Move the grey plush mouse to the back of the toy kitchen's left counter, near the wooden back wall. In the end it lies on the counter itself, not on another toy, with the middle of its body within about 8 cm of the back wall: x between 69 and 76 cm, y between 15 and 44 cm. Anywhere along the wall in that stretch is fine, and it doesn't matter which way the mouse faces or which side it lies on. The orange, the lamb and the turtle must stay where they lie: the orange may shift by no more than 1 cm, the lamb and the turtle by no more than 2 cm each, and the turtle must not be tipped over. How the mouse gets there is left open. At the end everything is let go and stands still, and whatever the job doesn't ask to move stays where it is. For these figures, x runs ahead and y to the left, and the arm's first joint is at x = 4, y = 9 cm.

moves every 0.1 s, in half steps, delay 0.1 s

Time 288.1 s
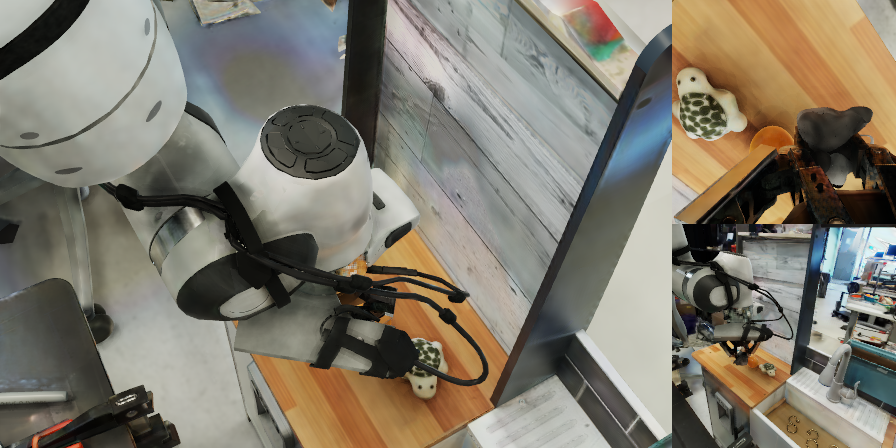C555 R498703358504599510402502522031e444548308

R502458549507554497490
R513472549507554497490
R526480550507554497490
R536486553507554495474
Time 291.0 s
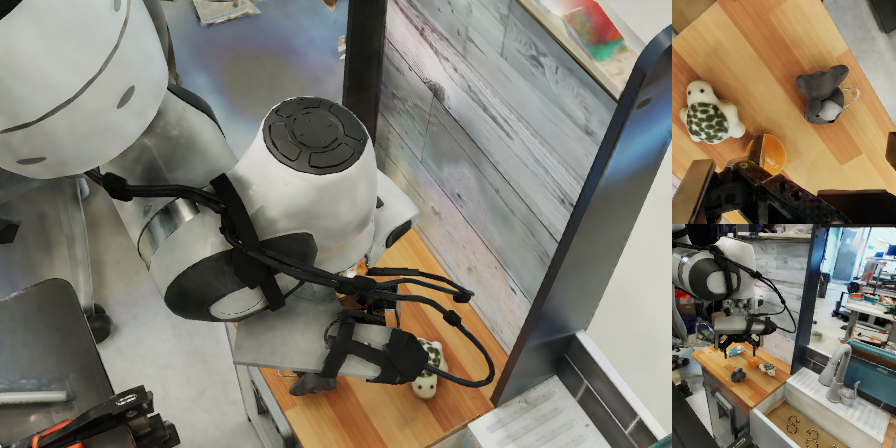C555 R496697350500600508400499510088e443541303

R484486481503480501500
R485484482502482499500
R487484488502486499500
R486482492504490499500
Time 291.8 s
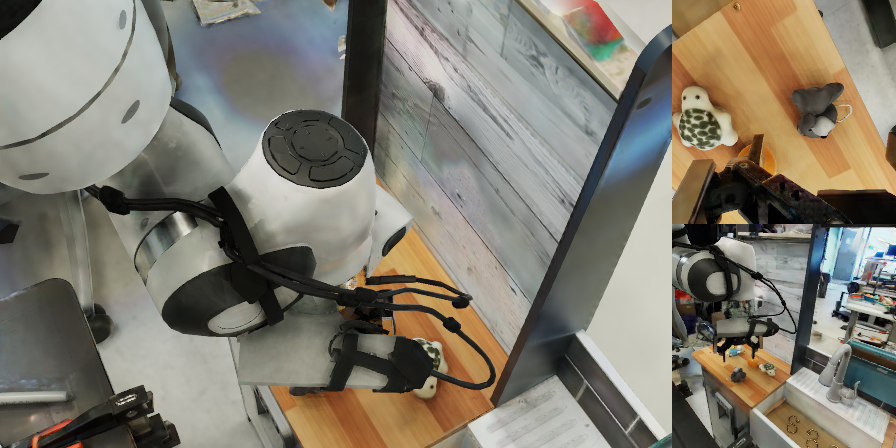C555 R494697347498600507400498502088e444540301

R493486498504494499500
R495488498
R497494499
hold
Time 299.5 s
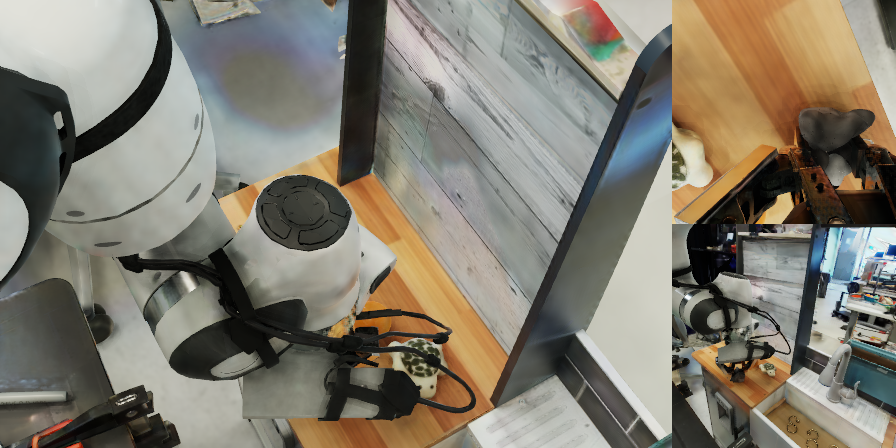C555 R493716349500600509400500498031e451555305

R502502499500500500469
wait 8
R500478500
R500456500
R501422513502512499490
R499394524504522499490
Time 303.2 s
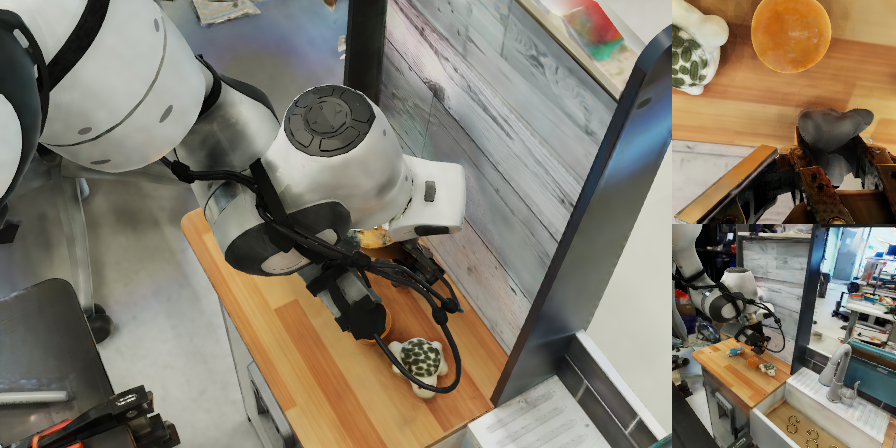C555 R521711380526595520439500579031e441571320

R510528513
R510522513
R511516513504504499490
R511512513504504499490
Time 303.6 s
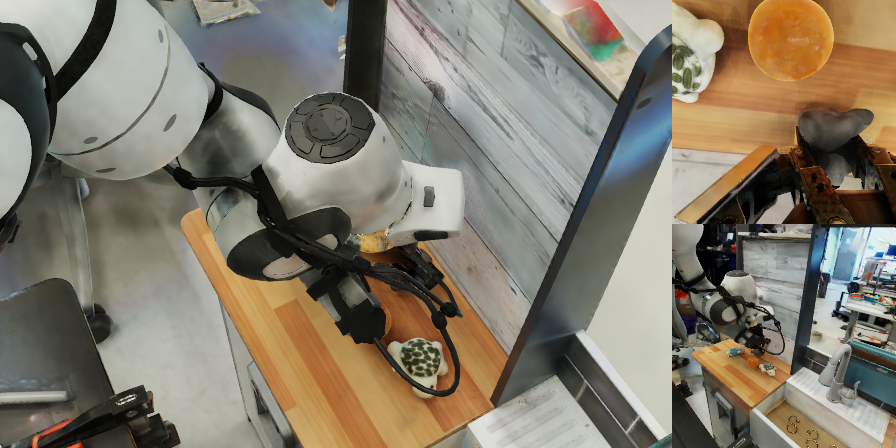C555 R521713380526595519439501579031e441573321

R511510511504504499490
R508510510
R505508507
R503506503
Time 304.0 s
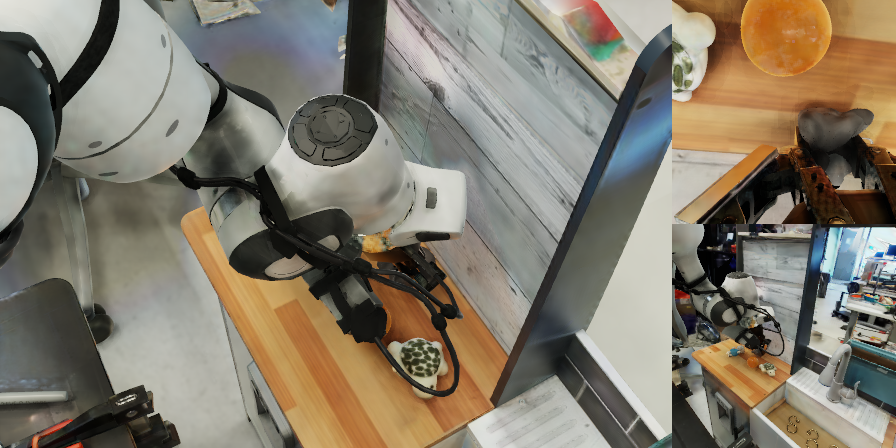C555 R522714381526594520440499580031e441575321

hold
hold
hold
R497496499
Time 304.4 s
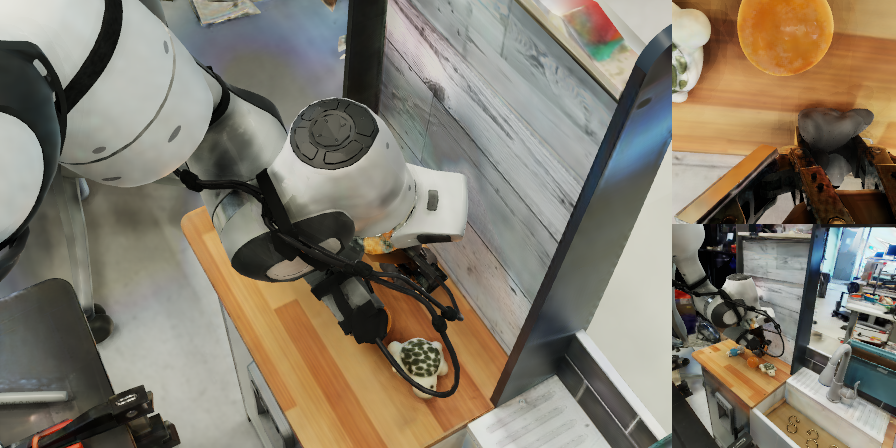C555 R522715381527594521440500580031e441576321

R497498499
R497498499
R497498499
R497498499
R497498497
R497498497
R497498497
R497498497
R497498497
R497498497
R497498497
R497498497
R497498497
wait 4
R500496500501500502540
R500498500500500500540
R500498500500500500540
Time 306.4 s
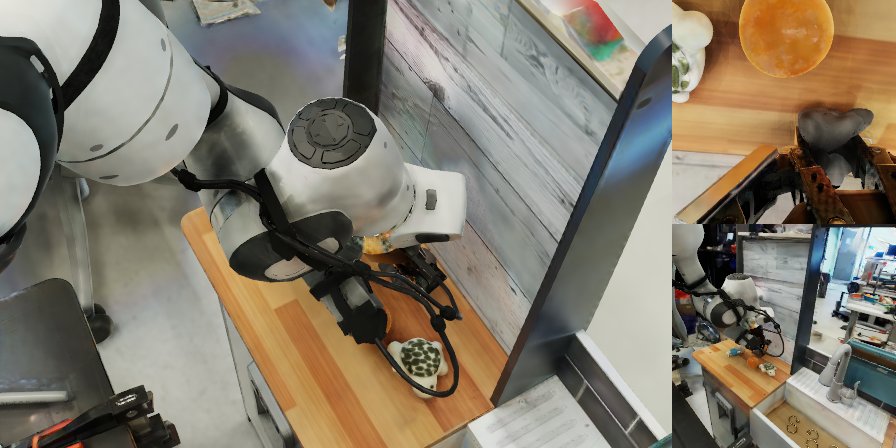C555 R522715381527594520440500580034e441576321

R500500500500500500538
R500500500500500500525
R500502500500500500511
R500502500
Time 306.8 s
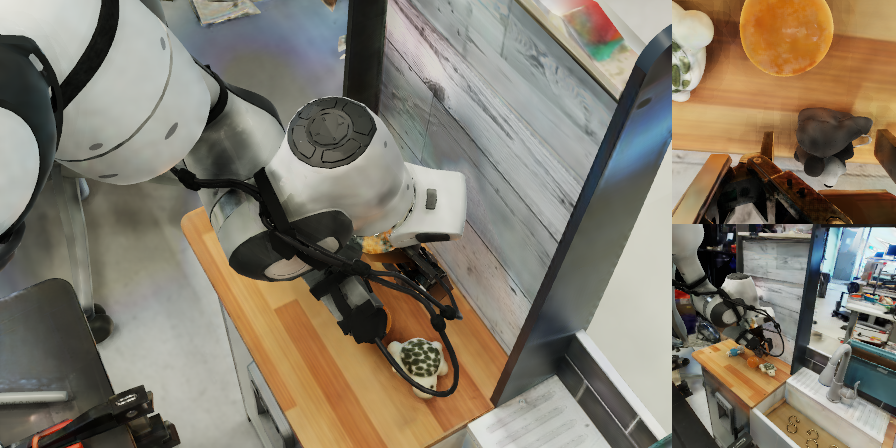C555 R522714381527594520440500580076e441575321

R501502502
R501500502
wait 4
R495482498
R489462494
R478432483
R466408474
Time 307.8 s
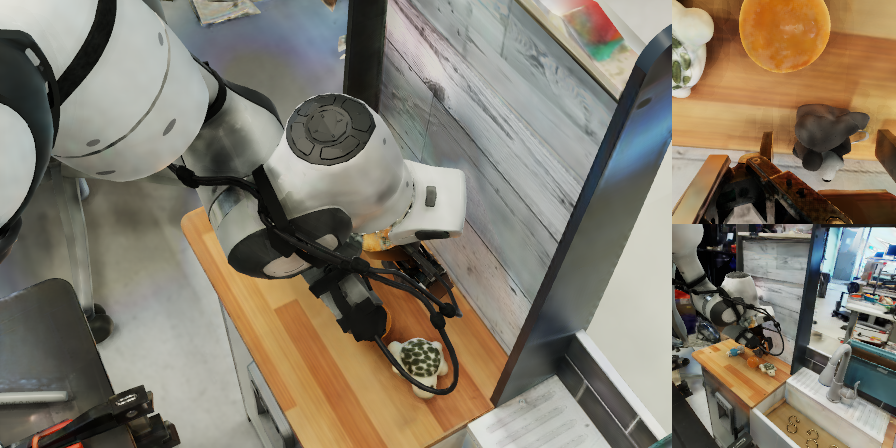C555 R522712381527594521440500580076e440573321

R454390464501500502506
R443380460499500503506
R438388458499500503512
R436398458499500503506
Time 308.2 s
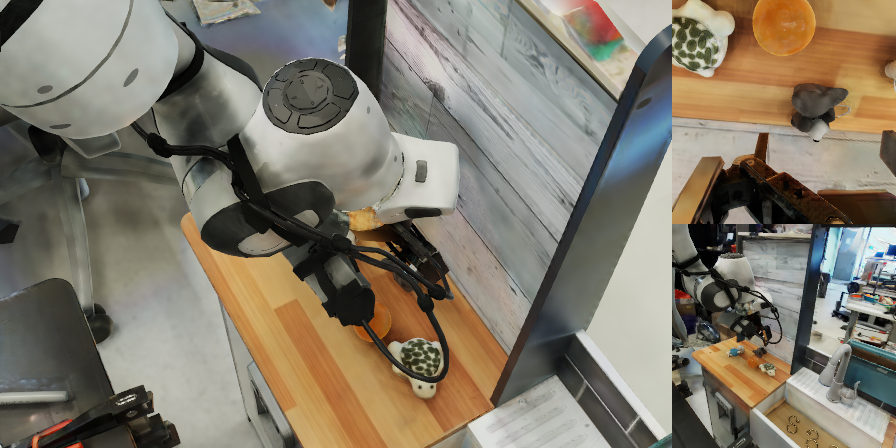C555 R518698378528594521440500580082e437559319

R452434465499500503506
R470464473
R486486482
R498500490
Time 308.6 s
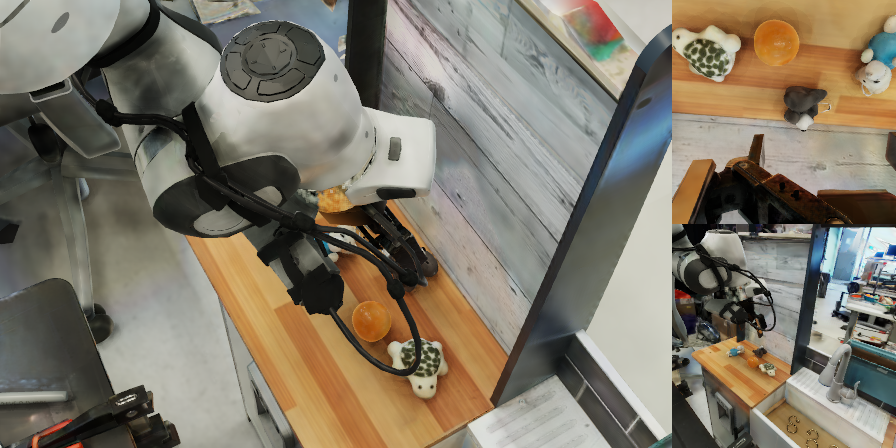C555 R511688375526594521441499580088e433547316

R503502497
R504500500
R505500502
R505500502
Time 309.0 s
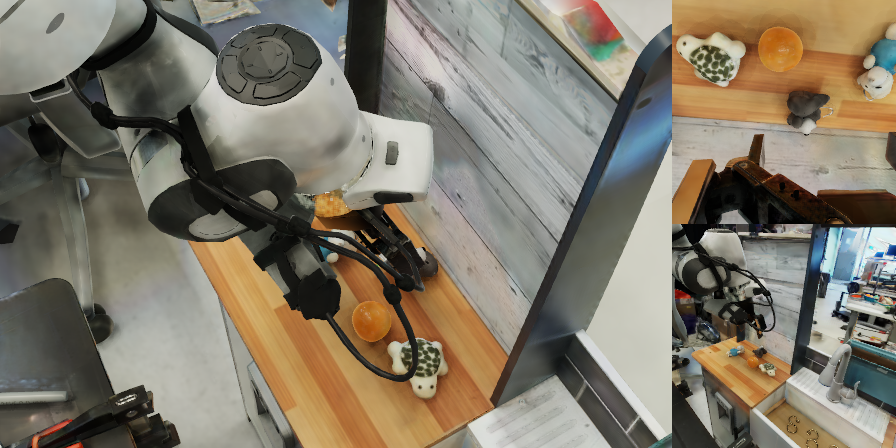C555 R511688373526594520441499580088e433546315

R503500503
hold
hold
hold
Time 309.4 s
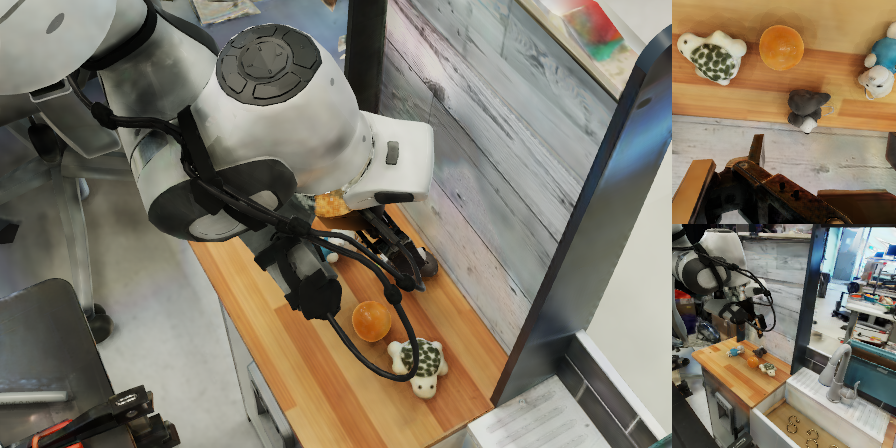C555 R511688373526594521440499580088e433546315

hold
hold
hold
hold
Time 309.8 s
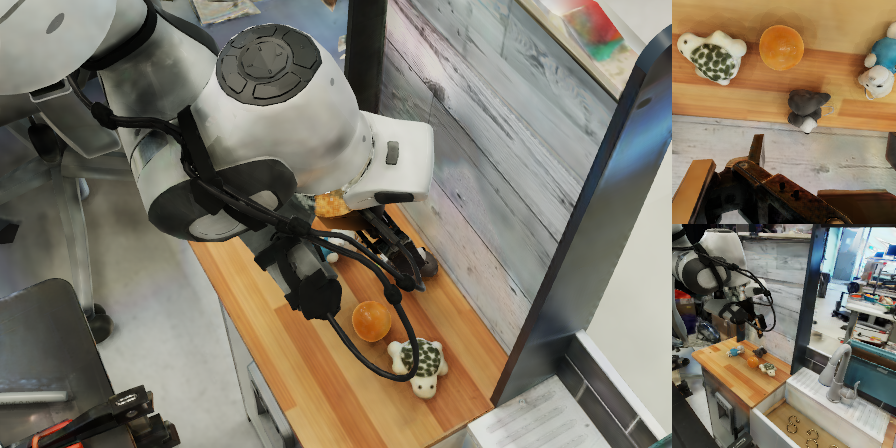C555 R511688373526594521440499580088e433546315

hold
hold
hold
hold
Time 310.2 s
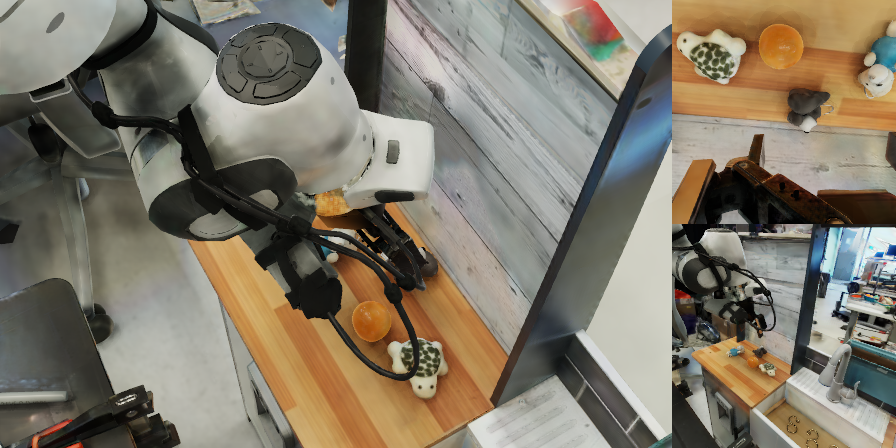C555 R511687374527594521440499580088e433546315

hold
hold
hold
hold
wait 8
done
